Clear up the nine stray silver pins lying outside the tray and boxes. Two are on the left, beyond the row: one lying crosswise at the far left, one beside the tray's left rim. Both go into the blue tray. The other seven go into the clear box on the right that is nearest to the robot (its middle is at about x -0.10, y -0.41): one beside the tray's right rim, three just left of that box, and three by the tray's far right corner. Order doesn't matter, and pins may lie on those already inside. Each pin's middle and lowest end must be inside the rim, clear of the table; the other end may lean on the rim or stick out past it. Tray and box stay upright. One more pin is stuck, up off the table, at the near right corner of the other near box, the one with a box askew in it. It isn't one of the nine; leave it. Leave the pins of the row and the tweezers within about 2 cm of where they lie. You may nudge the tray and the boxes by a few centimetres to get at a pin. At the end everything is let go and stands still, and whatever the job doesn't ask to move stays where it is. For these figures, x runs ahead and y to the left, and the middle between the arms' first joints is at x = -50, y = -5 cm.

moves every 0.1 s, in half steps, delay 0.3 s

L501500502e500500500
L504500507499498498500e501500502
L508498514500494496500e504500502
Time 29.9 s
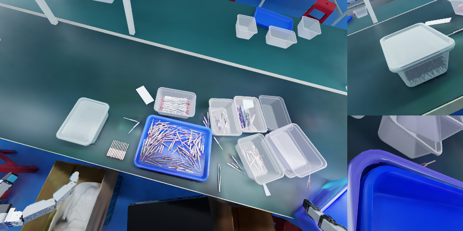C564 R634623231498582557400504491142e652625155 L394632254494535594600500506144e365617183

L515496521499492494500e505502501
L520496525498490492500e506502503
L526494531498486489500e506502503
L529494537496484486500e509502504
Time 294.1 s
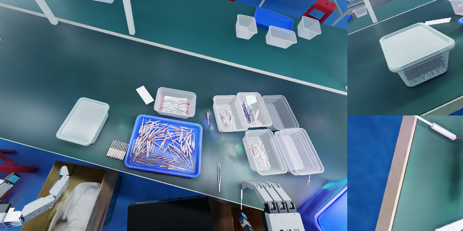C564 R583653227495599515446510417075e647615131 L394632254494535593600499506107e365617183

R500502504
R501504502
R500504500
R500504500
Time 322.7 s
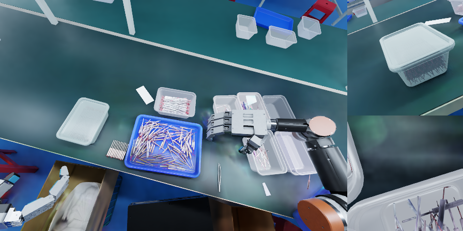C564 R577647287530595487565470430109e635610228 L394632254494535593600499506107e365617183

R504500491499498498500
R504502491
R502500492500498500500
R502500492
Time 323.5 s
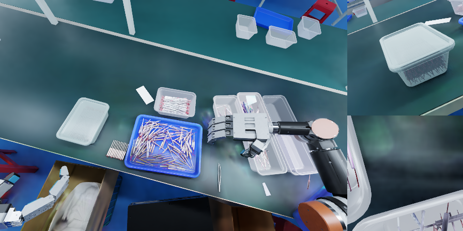C564 R578647284531594488567470433110e637611227 L394632254494535593600499506107e365617183

R503500494
R501500495
R501502495500498500500
R501500495
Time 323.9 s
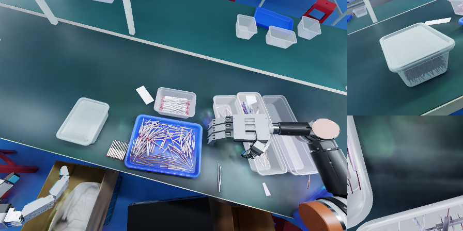C564 R578647283531594489568469433110e637611227 L394632254494535593600499506107e365617183

R502500496
R502500496
R501500495499498498500
R501500495
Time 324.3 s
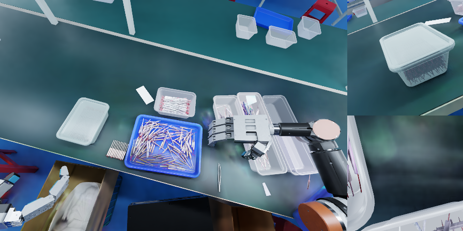C564 R578647282532594489569469434110e637611226 L394632254494535593600499506107e365617183

R502500496
hold
hold
hold
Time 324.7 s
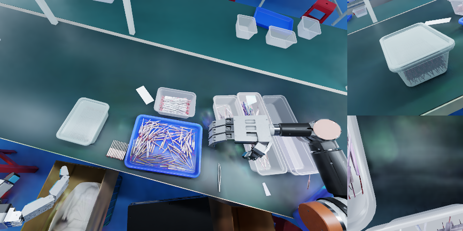C564 R579647281532594489569469435110e637611226 L394632254494535593600499506107e365617183

hold
R500500500
hold
R500498500
R499496498
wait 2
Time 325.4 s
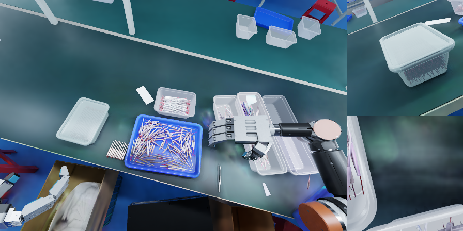C564 R579647281532594489569469435110e637611227 L394632254494535593600499506107e365617183

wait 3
R500490500
R499480503
R500476519501506490507
R499474533503510482507
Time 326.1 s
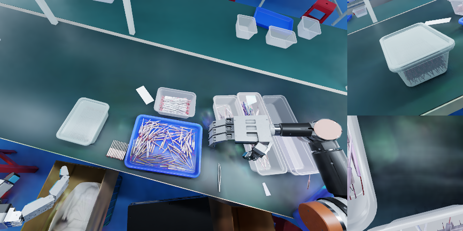C564 R579646281532594488569468435110e637610227 L394632254494535593600499506107e365617183

R498480536504510479511
R498488536502510480509
R497500523502506487505
R498506508
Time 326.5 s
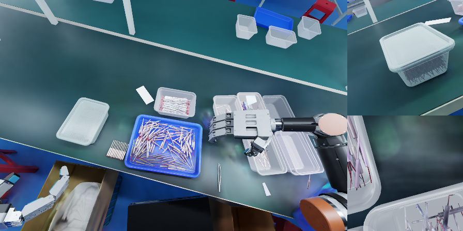C564 R579641286542590487561462430117e636606231 L394632254494535593600499506107e365617183

R499506503
hold
hold
hold
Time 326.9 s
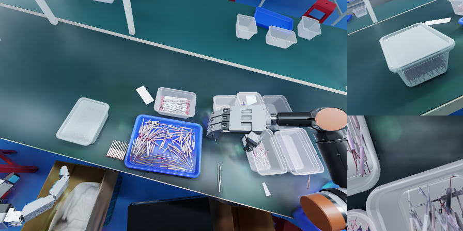C564 R578642289546588486557459429121e635603234 L394632254494535593600499506107e365617183

R500502500
hold
R500504500
hold
R500504500
R500504500
R500504500
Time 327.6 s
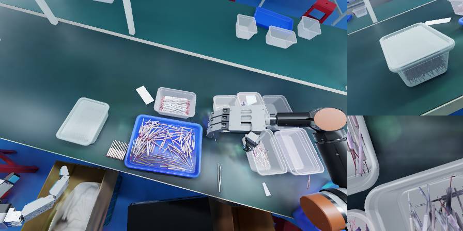C564 R578642290546588487557459429121e635603233 L394632254494535593600499506107e365617183

R500506500
R500506500
R500500500
R500500500
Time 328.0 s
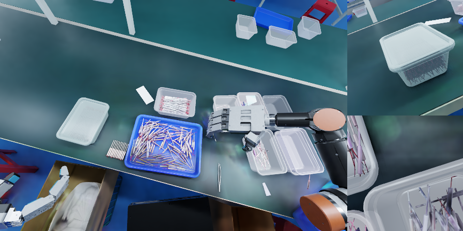C564 R578643290546588487557459428121e635603233 L394632254494535593600499506107e365617183

R500500500
R500498500
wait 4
R502500499
R502502496
R503502494499498498500
R505500492
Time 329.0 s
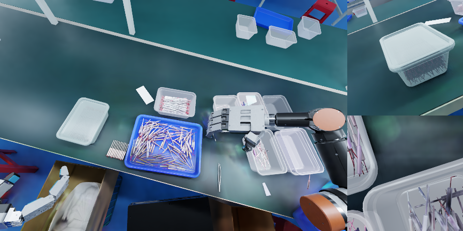C564 R578643290546588487557459429121e635603233 L394632254494535593600499506107e365617183

R508498486498494497500
R510498482498490497500
R514496480498488497500
R516496476499486494500
